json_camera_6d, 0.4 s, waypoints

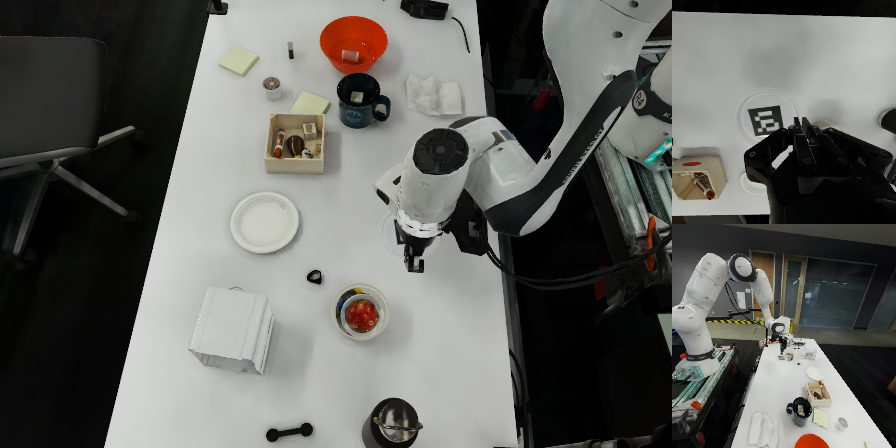R 140 60 957, 1 45 89, -5 89 -45, 11. Camera 1012, 0 -45 -89
{"arm": {"position": [0.140, 0.060, 0.957], "rotation": [0.998, 0.043, -0.036, -0.055, 0.891, -0.450], "gripper": 0.011}}

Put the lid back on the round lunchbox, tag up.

{"arm": {"position": [0.052, 0.173, 0.897], "rotation": [0.998, 0.054, -0.030, -0.062, 0.890, -0.451], "gripper": 0.000}}
